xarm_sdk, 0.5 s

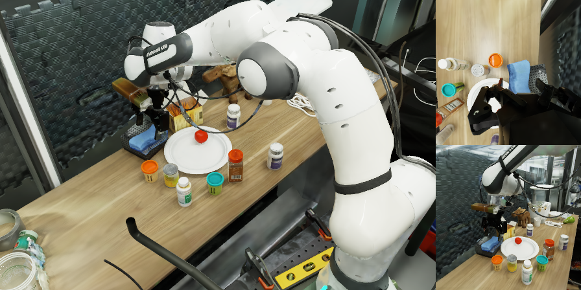R 683 160 105, -6 26 -96, 99 16 -2, 82. Camera -209 529 995, 58 -41 -71, -58 -82 0
arm.set_servo_cartesian([682.7, 159.5, 105.2, -178.6, -15.3, 98.7])
arm.set_gripper_position(850)

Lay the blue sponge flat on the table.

arm.set_servo_cartesian([691.9, 161.1, 70.0, -179.5, -15.2, 98.5])
